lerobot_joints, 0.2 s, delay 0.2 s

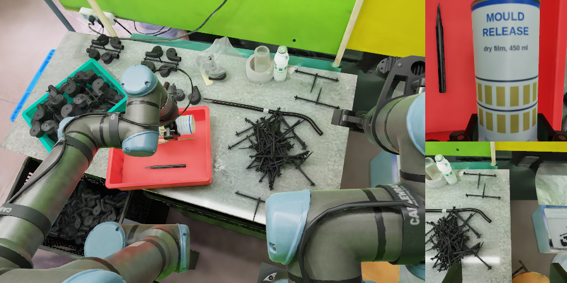R joints -72 -54 -112 -79 83 15, 367 -287 412, 46 1 -89, 1 -100 0, 88. L joints -74 -75 -134 -54 89 -93, 390 199 134, 13 4 -99, 94 32 14, 60. Camera 62 -150 957, 33 24 -91, 29 -95 -15
{"right_j1.pos": -72.5, "right_j2.pos": -53.6, "right_j3.pos": -111.9, "right_j4.pos": -79.2, "right_j5.pos": 83.5, "right_j6.pos": 15.0, "right_grip.pos": 100, "left_j1.pos": -74.1, "left_j2.pos": -75.0, "left_j3.pos": -134.0, "left_j4.pos": -53.8, "left_j5.pos": 88.8, "left_j6.pos": -93.0, "left_grip.pos": 68}

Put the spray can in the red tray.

{"right_j1.pos": -72.5, "right_j2.pos": -53.6, "right_j3.pos": -111.9, "right_j4.pos": -79.2, "right_j5.pos": 83.5, "right_j6.pos": 15.0, "right_grip.pos": 100, "left_j1.pos": -69.0, "left_j2.pos": -75.1, "left_j3.pos": -147.7, "left_j4.pos": -40.3, "left_j5.pos": 88.2, "left_j6.pos": -87.9, "left_grip.pos": 22}
